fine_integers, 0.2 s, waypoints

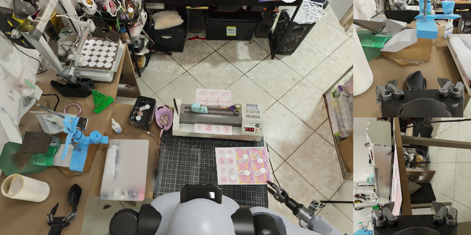R 233 -418 -24, 71 67 -22, -14 -18 -97, 81. L 100 589 102, 86 6 -51, 8 -100 0, 85. Camera -16 42 1273, 45 3 -89, 2 -100 -2
23336,-41772,-2378,-17018,6951,-5997,8132,10025,58899,10240,-26935,-1055,-15437,8540

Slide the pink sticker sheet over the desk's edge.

23008,-41883,-1464,-16012,7952,-7128,6544,10037,58902,10234,-26941,-1058,-15439,8608
